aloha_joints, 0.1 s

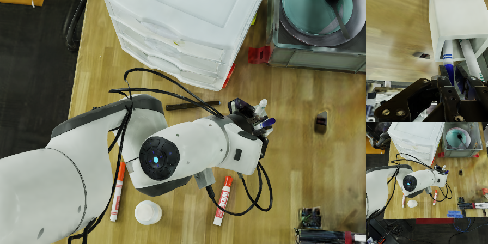R joints -8 48 -2 -103 17 197 -3, 776 -181 126, 67 -21 -72, 39 92 9, 13. Camera 513 -197 955, 17 17 -97, 71 -70 0
[-0.136, 0.832, -0.035, -1.801, 0.296, 3.434, -0.056, 0.16]

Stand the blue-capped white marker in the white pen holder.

[-0.143, 0.836, -0.026, -1.800, 0.290, 3.448, -0.054, 0.33]
